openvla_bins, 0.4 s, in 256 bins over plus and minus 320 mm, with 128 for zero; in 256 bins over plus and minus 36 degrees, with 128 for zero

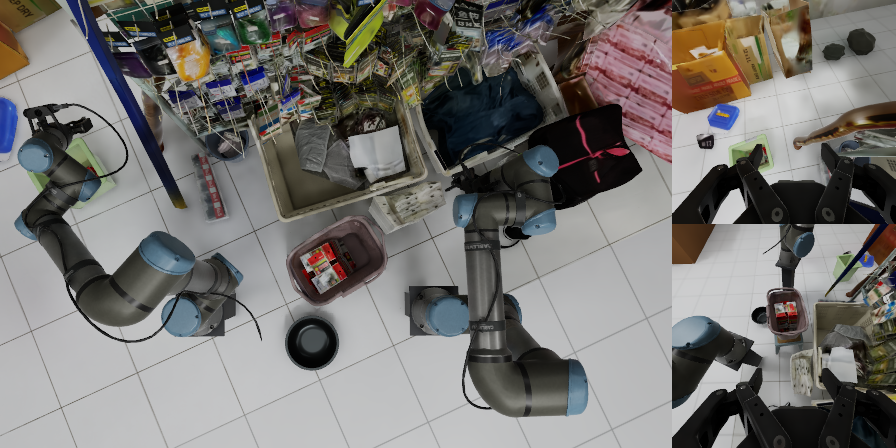R 324 -50 1413, -48 30 83, -39 -91 10, 88. L -777 -294 1505, -18 -45 87, 97 -23 8, 88. Camera 2106, 0 -9 -100

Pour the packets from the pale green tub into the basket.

128 128 128 128 128 128 255 98 126 183 135 122 105 255
